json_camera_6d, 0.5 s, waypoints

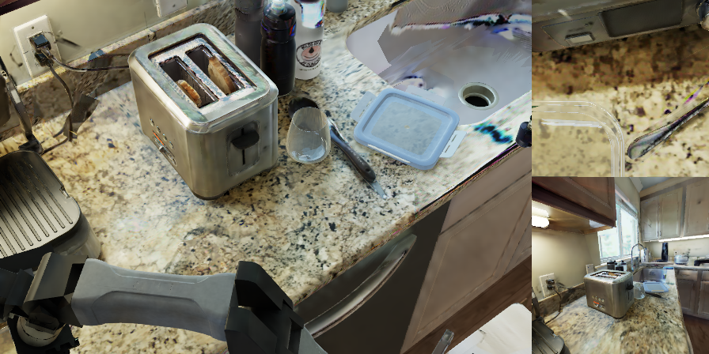R -324 275 1014, -37 38 85, 84 -25 48, 5. Camera 1025, 0 -64 -77
{"arm": {"position": [-0.324, 0.275, 1.014], "rotation": [-0.396, -0.891, 0.221, 0.839, -0.253, 0.482], "gripper": 0.005}}

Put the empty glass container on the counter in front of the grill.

{"arm": {"position": [-0.347, 0.296, 1.009], "rotation": [-0.366, -0.902, 0.230, 0.829, -0.203, 0.521], "gripper": 0.000}}
